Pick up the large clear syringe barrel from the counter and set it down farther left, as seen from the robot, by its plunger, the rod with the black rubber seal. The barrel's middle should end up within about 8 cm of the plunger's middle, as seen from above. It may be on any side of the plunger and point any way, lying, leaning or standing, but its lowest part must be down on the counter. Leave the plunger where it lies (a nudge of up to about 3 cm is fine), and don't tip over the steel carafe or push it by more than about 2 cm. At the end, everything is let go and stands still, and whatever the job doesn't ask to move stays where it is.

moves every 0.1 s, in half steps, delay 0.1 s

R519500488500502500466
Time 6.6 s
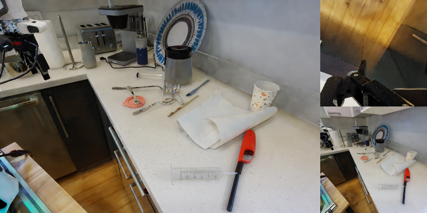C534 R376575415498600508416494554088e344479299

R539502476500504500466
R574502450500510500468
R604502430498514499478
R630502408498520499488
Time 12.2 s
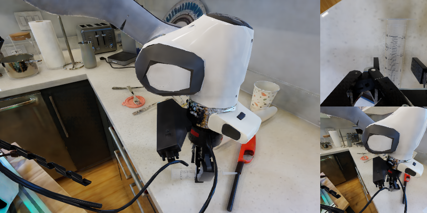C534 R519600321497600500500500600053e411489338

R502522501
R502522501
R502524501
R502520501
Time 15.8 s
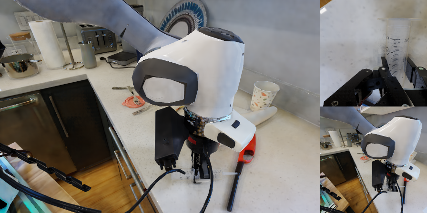C534 R520604322500600501500499600030e411489338

R479366513500506500490
R449354545497512501490
R424358577497518501490
R399396613497522501490
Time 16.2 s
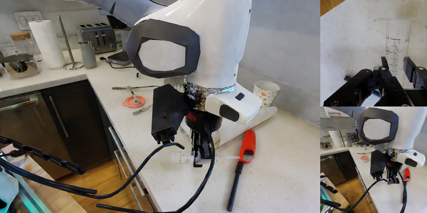C534 R517585327500600501502499600030e402483336

R380436634497524501490
R371472643497524501490
R369492646497524501490
R381500649497524501490
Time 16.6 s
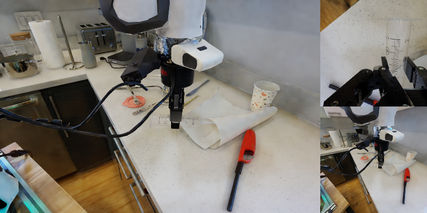C534 R502577349499600501512499599030e389476335

R394502651497524498490
R413504653498524496490
R426504656498522495490
R440506659498516495490
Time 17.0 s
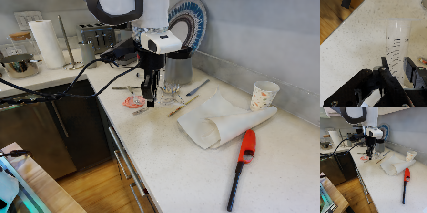C534 R487577374497600501522500598030e381474335

R449508662498512495490
R459510665498508495490
R471512670498508495490
R483516676498506496490
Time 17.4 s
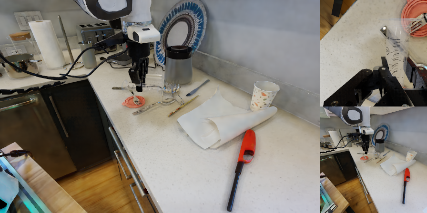C534 R478577396498600501524499597030e380474338

R491518681498506496490
R496520689499506497490
R497522692498508499490
R494524692499508502490
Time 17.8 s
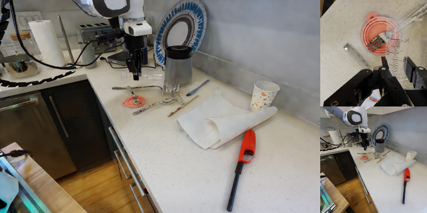C534 R473578422500600501523499597030e384477348

R492524693499508502490
R491540686498508503490
R491554681496508502490
R497576648496506502490
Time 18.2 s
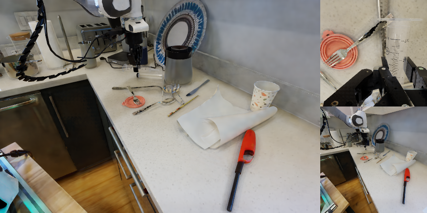C534 R469581451501600502524498597030e390486363

R502592618496506502490
R508594576496506502490
R510588547499506502490
R513572530500506500490
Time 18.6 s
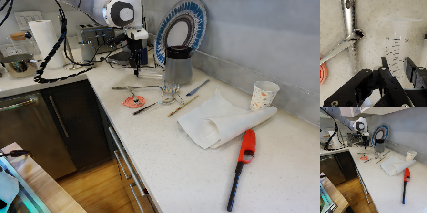C534 R467592464500600500524500597030e395494373

R510560522503506499490
R508546518503506499490
R507538516503506499490
R506532515503506499490
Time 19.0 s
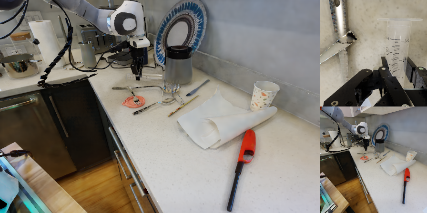C534 R468601465499600499524501597030e397498376

R506528515503506499490
R505524512503506499490
R505518512503506499490
R505514512503506499490
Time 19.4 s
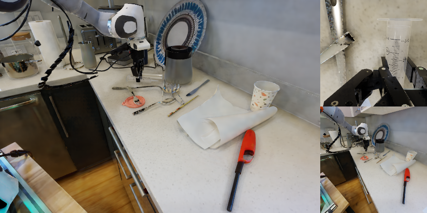C534 R468603465499600499524501597030e397499377

R505512512503506499490
R505512512503506499490
R505512512503506499490
R506512510
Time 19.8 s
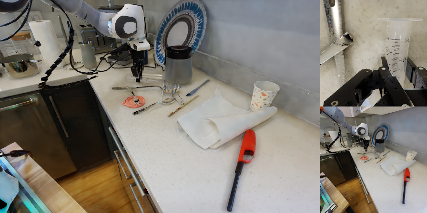C534 R468603466499600500525500597030e397499377

R505510507
R504506505
hold
hold
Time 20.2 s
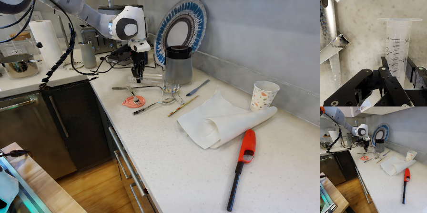C534 R469604467499600501527500596030e398500378

hold
hold
hold
hold
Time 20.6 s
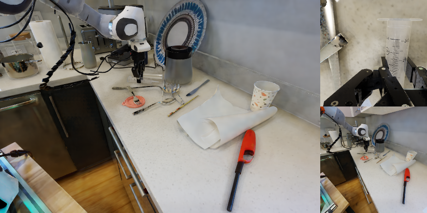C534 R469604467499600500527500596030e398500378

hold
hold
R499498497498500499517
R499498497498500499517
R499500497498500499517
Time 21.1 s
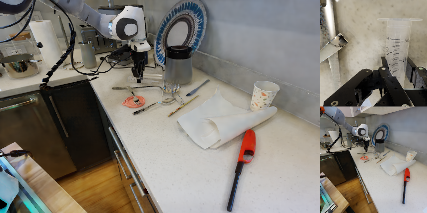C534 R469604467500600500527500596037e398500378

R499500497500500500510
hold
hold
hold
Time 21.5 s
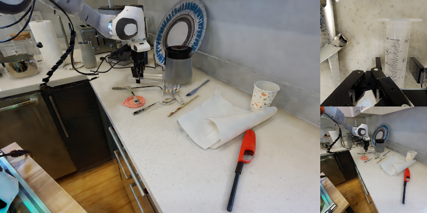C534 R469604467500600500527500596047e397500378

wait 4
R499480497
R499460497
R499426497
R498398496
R497382494
R495380493
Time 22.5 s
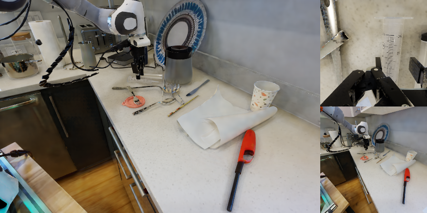C534 R469594468500600502527498596047e396498376

R496396491
R496414491
R498448492
R498472492
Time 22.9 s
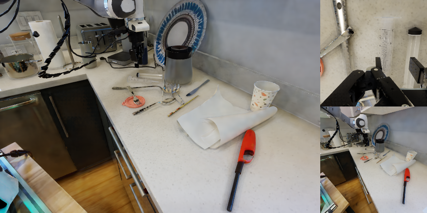C534 R469581468500600502527498596047e395495374

R498488492
R498494492
R499494493
R499494493
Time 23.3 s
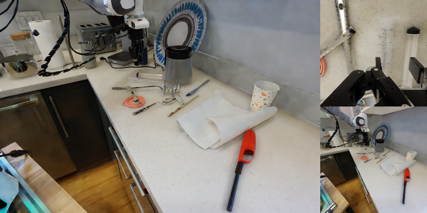C534 R469580467500600502527498596047e395494373

R500494496
R502494497
R503496499
hold
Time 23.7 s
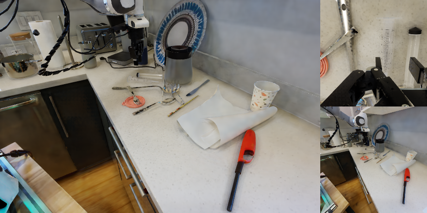C534 R468579467499600501527500596047e395494373

hold
hold
hold
hold
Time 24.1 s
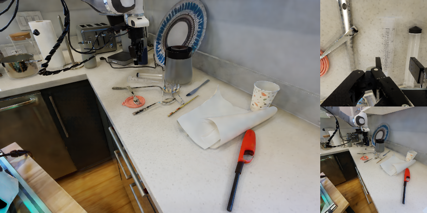C534 R469579467500600500527500596047e395494373

hold
hold
hold
hold
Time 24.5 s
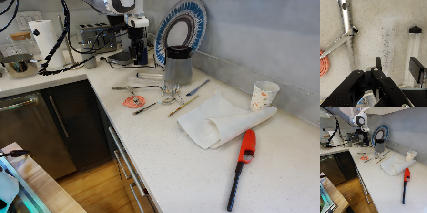C534 R469579467500600500527500596047e395494373

hold
hold
hold
hold
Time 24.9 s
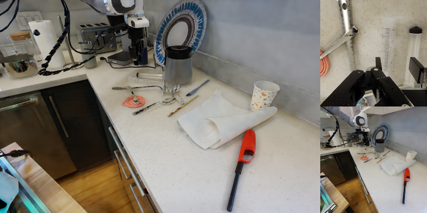C534 R469579467499600500527500596047e395494374

hold
hold
hold
hold
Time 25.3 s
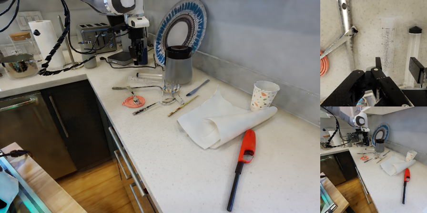C534 R469579467500600500527500596047e395494374

done
